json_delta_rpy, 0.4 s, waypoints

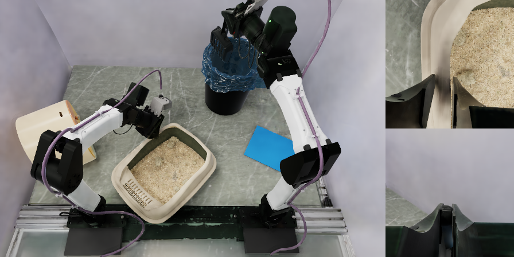R 480 -120 513, 82 55 15, 54 -84 11, 11. L 296 114 113, 24 -50 -83, -73 -66 18, 21. Camera -182 -1 965, 51 -3 -86, -1 -100 3

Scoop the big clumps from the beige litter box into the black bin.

{"right": {"position": {"x": -52.1, "y": 31.4, "z": 5.0}, "rotation": {"roll": -7.7, "pitch": -2.3, "yaw": 0.8}, "grip": 0.00}, "left": {"position": {"x": -2.8, "y": 4.6, "z": -7.8}, "rotation": {"roll": 1.2, "pitch": 0.7, "yaw": -0.1}, "grip": 0.14}}
